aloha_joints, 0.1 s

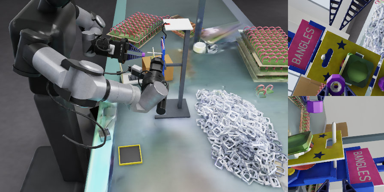R joints -79 -64 93 -76 152 57 59, 468 -35 364, 10 99 -2, 11 1 99, 16. L joints -31 49 -68 -145 131 -72 -106, 389 47 345, 93 -37 -2, -19 -42 -89, 19. Camera 384 -1032 962, 1 78 -63, 100 -2 -1
[-0.540, 0.861, -1.182, -2.524, 2.282, -1.260, -1.852, 0.19, -1.379, -1.109, 1.616, -1.324, 2.644, 0.996, 1.033, 0.16]

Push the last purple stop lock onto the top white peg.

[-0.514, 0.744, -1.160, -2.505, 2.245, -1.298, -1.777, 0.05, -1.380, -1.109, 1.617, -1.323, 2.645, 0.996, 1.035, 0.14]
